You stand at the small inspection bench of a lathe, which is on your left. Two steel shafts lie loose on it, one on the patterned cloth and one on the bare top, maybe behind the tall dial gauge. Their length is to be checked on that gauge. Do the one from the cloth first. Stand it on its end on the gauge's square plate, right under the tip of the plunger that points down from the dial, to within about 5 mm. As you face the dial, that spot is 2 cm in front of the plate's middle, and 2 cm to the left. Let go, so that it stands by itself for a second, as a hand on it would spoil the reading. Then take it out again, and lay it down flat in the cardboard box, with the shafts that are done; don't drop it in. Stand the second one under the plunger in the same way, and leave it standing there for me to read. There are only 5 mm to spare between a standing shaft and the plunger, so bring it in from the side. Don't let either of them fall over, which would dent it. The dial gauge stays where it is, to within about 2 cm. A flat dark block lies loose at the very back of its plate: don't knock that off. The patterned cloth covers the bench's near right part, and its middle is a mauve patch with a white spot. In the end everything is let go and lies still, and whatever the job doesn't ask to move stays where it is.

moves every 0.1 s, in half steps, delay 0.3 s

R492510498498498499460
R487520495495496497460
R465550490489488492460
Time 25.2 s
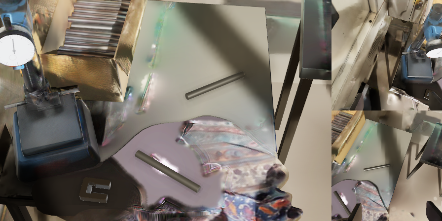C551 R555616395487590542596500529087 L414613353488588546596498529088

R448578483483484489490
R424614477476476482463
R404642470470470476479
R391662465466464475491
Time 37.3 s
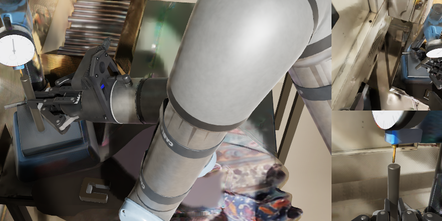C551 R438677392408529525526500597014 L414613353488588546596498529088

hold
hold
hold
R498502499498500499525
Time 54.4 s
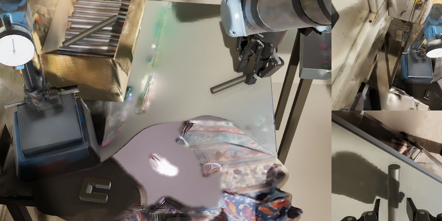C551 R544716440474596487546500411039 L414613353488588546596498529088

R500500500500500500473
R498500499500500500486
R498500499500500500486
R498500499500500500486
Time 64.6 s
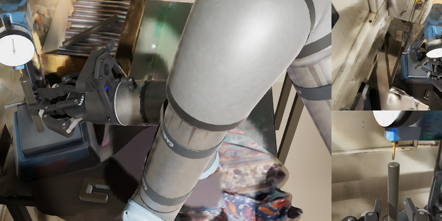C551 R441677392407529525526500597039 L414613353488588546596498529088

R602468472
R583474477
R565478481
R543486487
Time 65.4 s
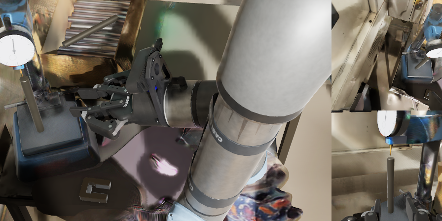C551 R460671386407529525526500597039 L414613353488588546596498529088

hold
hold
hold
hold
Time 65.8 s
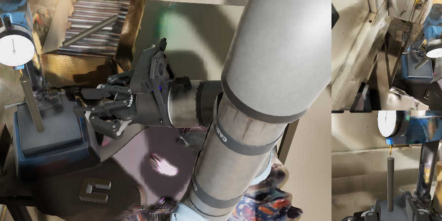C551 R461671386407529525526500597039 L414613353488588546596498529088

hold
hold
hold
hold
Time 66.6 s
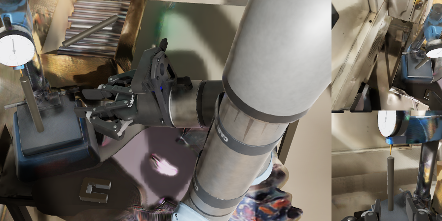C551 R462671386408529525526500597039 L414613353488588546596498529088

hold
hold
hold
hold
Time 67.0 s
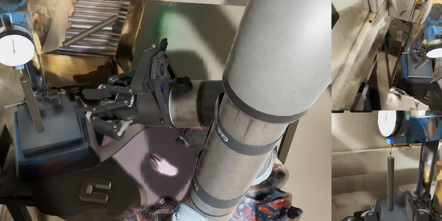C551 R462671386408529525526500597039 L414613353488588546596498529088

done
